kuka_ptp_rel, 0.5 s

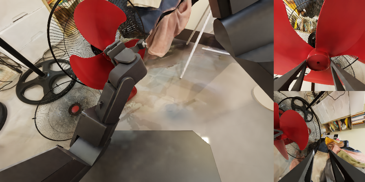R joints -80 4 36 -74 -32 68 62, 653 82 704, 50 65 -57, 61 21 77, 40. L joints 19 3 -28 111 -53 -29 -88, 568 121 456, 76 54 -36, -14 -41 -90, 63. Torso joints 326. Base. Camera 219 23 756, 50 0 -87, 0 -100 0

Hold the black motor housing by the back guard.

R: PTP_REL {A1 0.00, A2 0.00, A3 0.00, A4 0.28, A5 0.15, A6 0.20, A7 -0.63}
R: GRIP(39.9)
L: GRIP(22.5)
SET_base({forward 4.6, left 0.0, turn_left 0.00})
